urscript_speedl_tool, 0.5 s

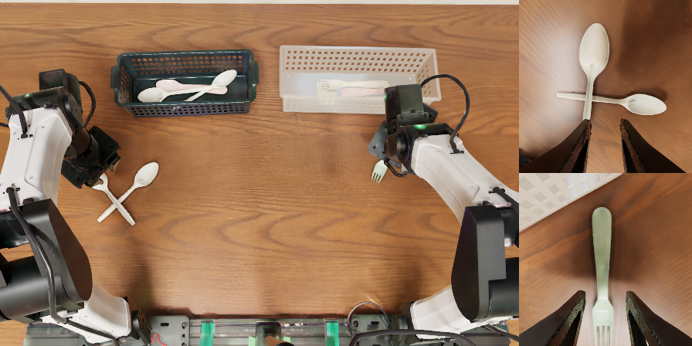R 290 837 338, 20 92 33, 85 0 -53, 36. L -289 796 270, 3 100 -2, 63 0 78, 27. Camera 888, 1 95 32, 100 -1 0

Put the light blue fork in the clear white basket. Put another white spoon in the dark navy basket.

speedl(in_tool([-0.001, -0.003, 0.007, 0.01, 0.01, 0.02]), a=5) # right
rq_move(152) # right
speedl(in_tool([-0.005, -0.011, 0.077, -0.01, -0.02, 0.02]), a=5) # left
rq_move(179) # left
